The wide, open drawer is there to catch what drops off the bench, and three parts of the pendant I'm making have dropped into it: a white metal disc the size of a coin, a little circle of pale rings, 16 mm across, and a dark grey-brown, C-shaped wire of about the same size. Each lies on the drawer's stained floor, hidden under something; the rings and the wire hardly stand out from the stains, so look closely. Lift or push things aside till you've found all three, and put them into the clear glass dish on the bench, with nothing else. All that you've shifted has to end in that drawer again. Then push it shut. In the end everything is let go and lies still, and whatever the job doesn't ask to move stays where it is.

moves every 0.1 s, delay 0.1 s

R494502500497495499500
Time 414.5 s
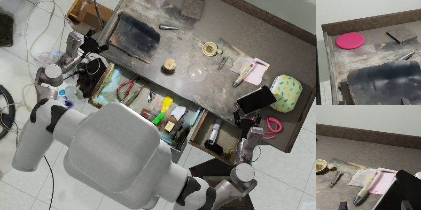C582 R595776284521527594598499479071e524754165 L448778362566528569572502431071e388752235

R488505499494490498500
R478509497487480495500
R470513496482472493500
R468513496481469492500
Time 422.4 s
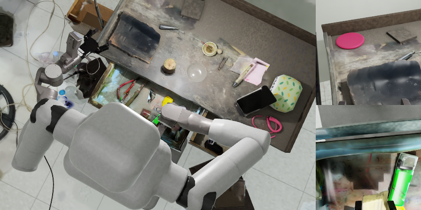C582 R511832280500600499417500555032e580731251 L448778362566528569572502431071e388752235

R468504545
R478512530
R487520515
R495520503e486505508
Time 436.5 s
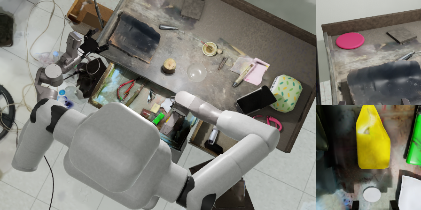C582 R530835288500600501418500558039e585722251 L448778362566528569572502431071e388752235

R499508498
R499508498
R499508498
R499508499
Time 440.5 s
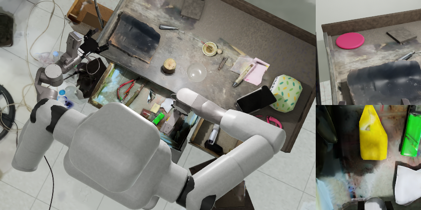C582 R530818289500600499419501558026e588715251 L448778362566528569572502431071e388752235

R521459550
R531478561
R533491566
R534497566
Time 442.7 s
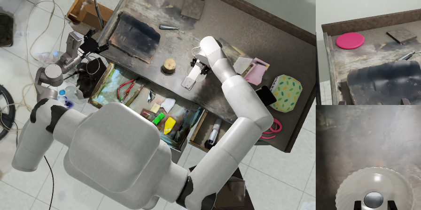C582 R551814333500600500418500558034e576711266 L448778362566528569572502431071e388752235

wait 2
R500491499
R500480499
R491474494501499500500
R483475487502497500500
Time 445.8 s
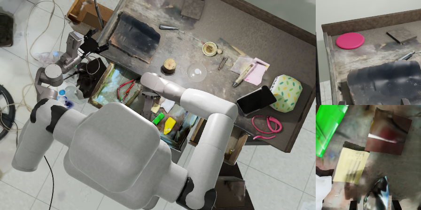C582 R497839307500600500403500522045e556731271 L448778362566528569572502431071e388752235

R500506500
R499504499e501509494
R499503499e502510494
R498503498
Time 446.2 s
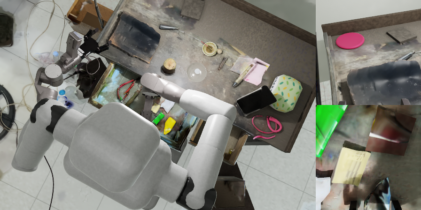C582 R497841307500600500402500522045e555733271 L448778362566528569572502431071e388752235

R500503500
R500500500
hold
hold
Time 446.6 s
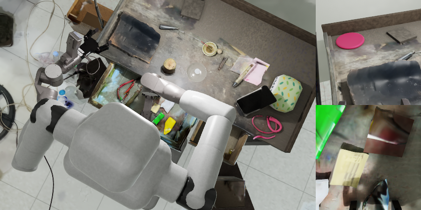C582 R497841308500600500403500522045e555734270 L448778362566528569572502431071e388752235

hold
R500501500
R500502500
R500502500500500500460
R500502500500500500460
R501501499500500500468
R501501499500500500469
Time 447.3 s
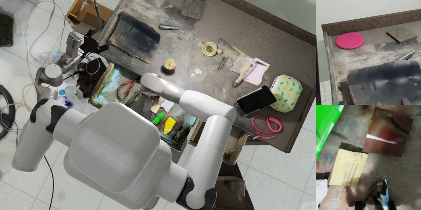C582 R497841308500600500403500522032e556733270 L448778362566528569572502431071e388752235

R501501499500500500469
R501501499500500500469
R501480499
R501459499
R499467505
R499487506
R501498502
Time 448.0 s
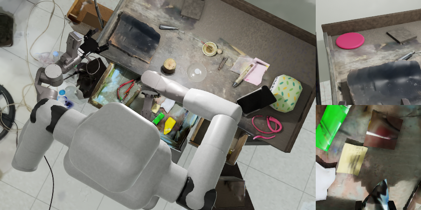C582 R497831307500600500403500522032e559730270 L448778362566528569572502431071e388752235

R500499502
R500499502
R500498502
R500499501
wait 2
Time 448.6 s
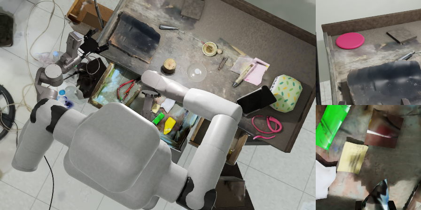C582 R497831307500600500403500522032e559730270 L448778362566528569572502431071e388752235

hold
R493501496500503500490
R486502493500507500490
R473505483499513501490
R464507478499518501490
R471515481499511501490
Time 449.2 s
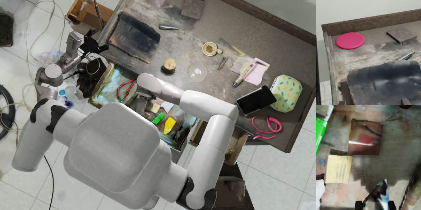C582 R489832303501600501409500541032e556734270 L448778362566528569572502431071e388752235

R483522488499504501490
R496521495
R499515496
R499508498499500500514
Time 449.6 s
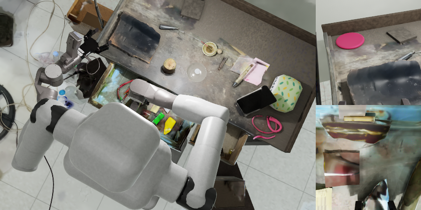C582 R485839301500600500410500544032e551738269 L448778362566528569572502431071e388752235

R500504498499500500508
R499502498500500500506
R499502498
R500501498
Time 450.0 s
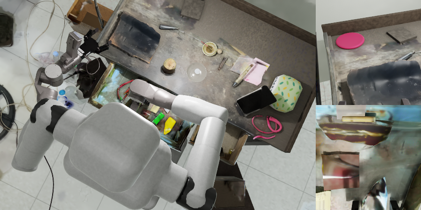C582 R485840301500600500410500544040e551739269 L448778362566528569572502431071e388752235

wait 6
R500493500
R500485500
R501478497499500501500
R503476493
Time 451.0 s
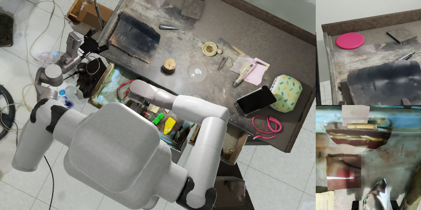C582 R485836299500600498410500544040e553738268 L448778362566528569572502431071e388752235

R507489479496501502511
R510502466492501504511e520496493
R510507469493501503512e516496494
R509505479496500501506
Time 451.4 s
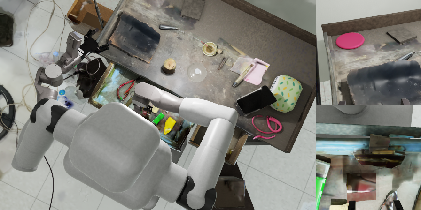C582 R488834287495599490411500545051e559736267 L448778362566528569572502431071e388752235

R504501491
R502500498
hold
hold
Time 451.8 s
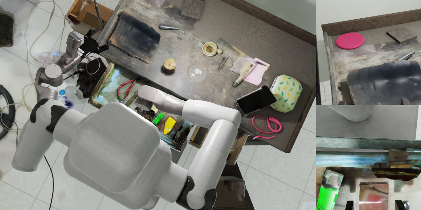C582 R489835285495599489411501545054e561736266 L448778362566528569572502431071e388752235

R500503501
R500506500
R500507499
R499507499
R499507500e497497504
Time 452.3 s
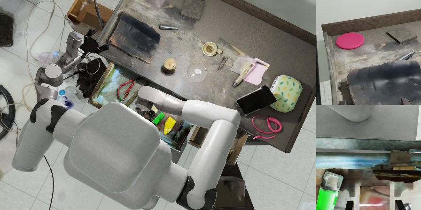C582 R489837285495599489411500545054e560736266 L448778362566528569572502431071e388752235

R499506500e497496504
R501505503
R501506503
R500505501
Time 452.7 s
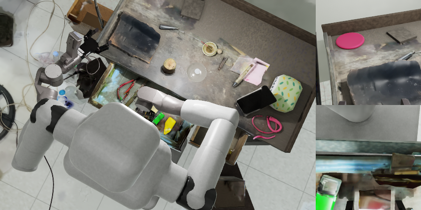C582 R489840285495599489411500545054e559736267 L448778362566528569572502431071e388752235

R499503499
R499503500
R499503501
R500503500
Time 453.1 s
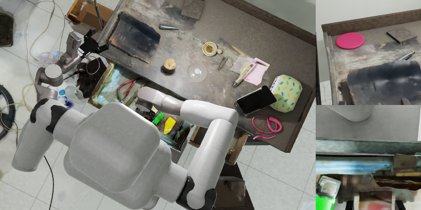C582 R489841285495599489411501545054e559737266 L448778362566528569572502431071e388752235

R500500500
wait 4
R500501500
R500501500500500500460
R500501500500500500460
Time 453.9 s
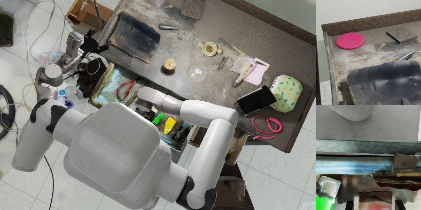C582 R488841285494599489411500545043e559737266 L448778362566528569572502431071e388752235

R501501500500500500460
R501501500500500500460
R501501500500500500460
R501484500
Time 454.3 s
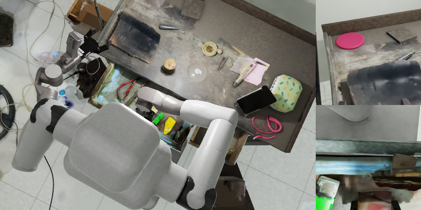C582 R488841285495599489411500545042e559736267 L448778362566528569572502431071e388752235

R501467500
R498473504
R499489505
R500498502
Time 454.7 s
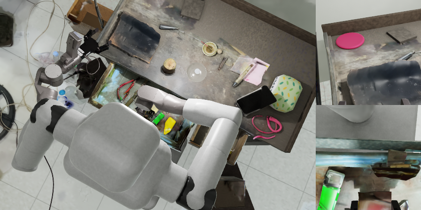C582 R489833285495599489411500545042e561733267 L448778362566528569572502431071e388752235

R500498502
R499498502
R499499502
R499499501
hold
R504499511
R508500522
R516500543
R521500557
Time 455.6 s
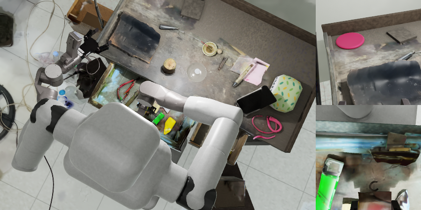C582 R492833293494599488410500544042e560732268 L448778362566528569572502431071e388752235

R519508549
R513516533
R505518512
R501518502
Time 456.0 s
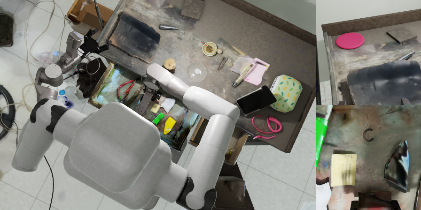C582 R498837308495599490411500545042e557732271 L448778362566528569572502431071e388752235

R499512497499501500514
R499506497500501500510
R499502498500500500508
R500502498
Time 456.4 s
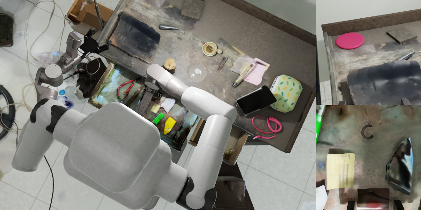C582 R497839308494599490411500546051e555733271 L448778362566528569572502431071e388752235

R500502498
R500502498
hold
hold
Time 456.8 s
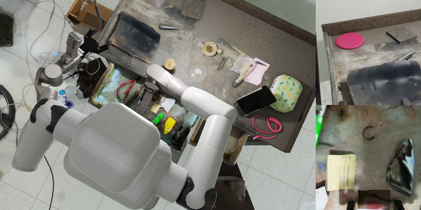C582 R498840307495599489411500546051e555733271 L448778362566528569572502431071e388752235

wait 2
R500490500
R499481500
R495481491502504499493
R492487480504507498493
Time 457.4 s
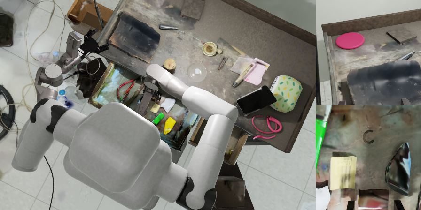C582 R497835306495599490412501548049e557733270 L448778362566528569572502431071e388752235

R484497460505510497481
R480506448506514496485
R480508451504510498485
R486505465502506499492
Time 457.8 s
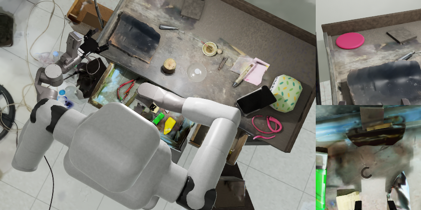C582 R490836290499600499422500562029e560735267 L448778362566528569572502431071e388752235

R494502484501503499500
R498501493
hold
hold
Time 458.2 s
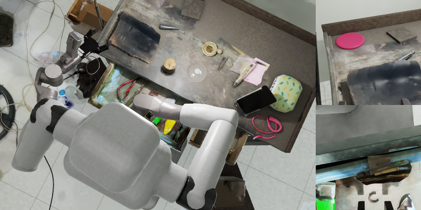C582 R488836286500600500423500564025e560738265 L448778362566528569572502431071e388752235

hold
R500502500
R499505500500499500500
R499506500
R500506500
R500507500
R500507500
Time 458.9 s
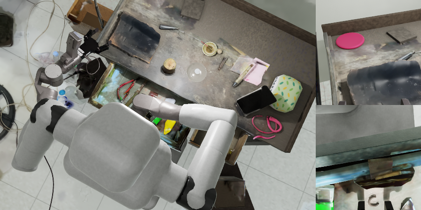C582 R488839286500600500423500564025e559738265 L448778362566528569572502431071e388752235

R500505500e497498503
R500504500e498497504
R501502502
R501502502
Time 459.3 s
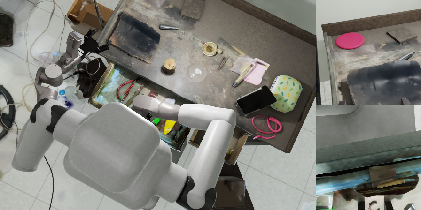C582 R488841285500600500423500563025e558738266 L448778362566528569572502431071e388752235

R501502502
R501502502
R500503501
R499503500
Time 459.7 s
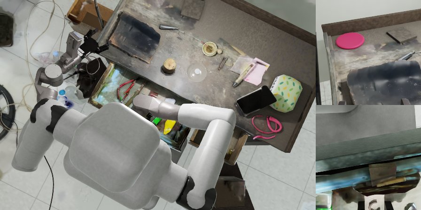C582 R488841286500600500423500563024e558738266 L448778362566528569572502431071e388752235

R500500500
hold
R500499500
hold
R501501500
R501502500
R501502500500500500484
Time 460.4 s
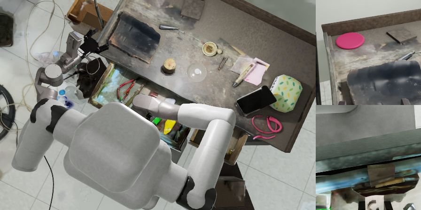C582 R488841286500600500423500563024e557738266 L448778362566528569572502431071e388752235

R501502500500500500484
R501501500500500500489
R500501500500500500493
R500501500500500500494
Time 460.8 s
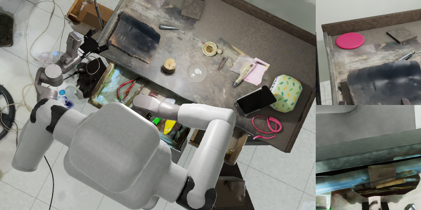C582 R488842286500600500423500563015e558738266 L448778362566528569572502431071e388752235

R500501500500500500493
R500485500
R500470500
R500477504
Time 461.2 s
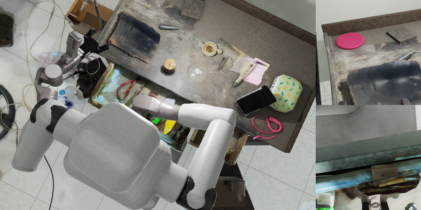C582 R488837285500600499423501563015e558737266 L448778362566528569572502431071e388752235

R500491504
R501499501
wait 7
R505492503
R511485505
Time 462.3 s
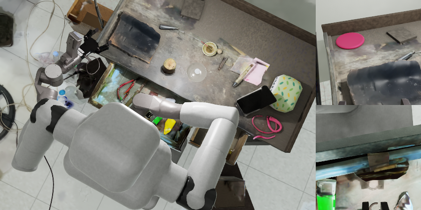C582 R489834286500600499423500563015e562733267 L448778362566528569572502431071e388752235

R522469511
R531457513
R538452520e532453499
R540453523e530449497
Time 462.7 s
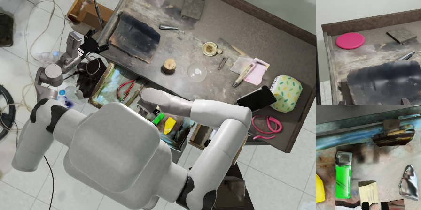C582 R499819289499600498423501563015e571724265 L448778362566528569572502431071e388752235

R547463533
R550474537
R552486541
R552493543e510478494
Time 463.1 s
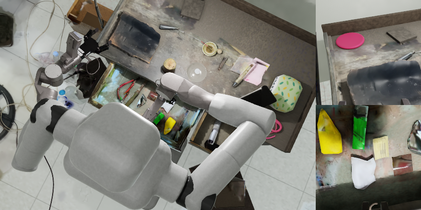C582 R518808302500600499422500562015e580710262 L448778362566528569572502431071e388752235

R552497543e505481498
R554497544
R552498542
R550498541
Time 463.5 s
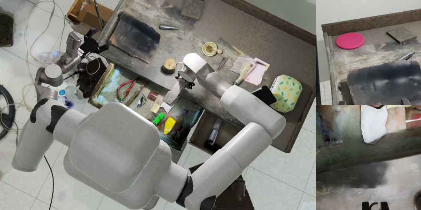C582 R539807319500600499422500562015e582705261 L448778362566528569572502431071e388752235

R536499531
R523499521
R509500510
R502501503
